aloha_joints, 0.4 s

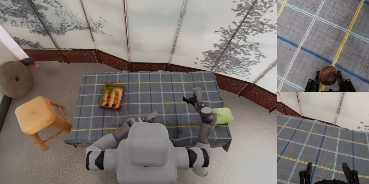R joints -7 21 22 -116 -4 52 41, 471 -354 259, 80 17 -57, 23 -97 4, 70. L joints -17 18 58 -99 -10 63 -15, 324 -61 54, 21 -44 -87, -90 -44 1, 37. Camera -103 32 1397, 48 -1 -88, -2 -100 -1
[-0.289, 0.315, 1.011, -1.721, -0.171, 1.093, -0.263, 0.53, -0.122, 0.375, 0.390, -2.032, -0.077, 0.903, 0.723, 1.00]

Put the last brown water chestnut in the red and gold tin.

[-0.325, 0.349, 0.978, -1.801, -0.190, 1.156, -0.292, 0.44, -0.122, 0.375, 0.390, -2.032, -0.077, 0.903, 0.723, 1.00]
